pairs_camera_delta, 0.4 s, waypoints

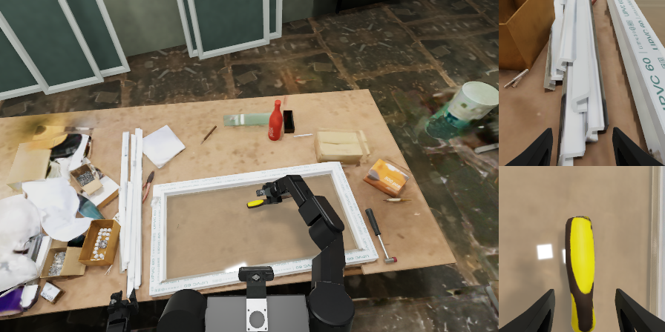R 72 162 1413, -53 42 73, -23 -91 35, 49. L -511 530 1192, -16 -48 86, 98 -16 10, 49. Camera 1361, 0 -57 -82

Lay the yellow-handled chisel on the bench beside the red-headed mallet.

R: position x=-24 y=+32 z=+50 rotation rx=-0.4 ry=-1.6 rz=-1.8 grip=+1 | L: position x=+0 y=+0 z=+0 rotation rx=+0.1 ry=+0.1 rz=+0.0
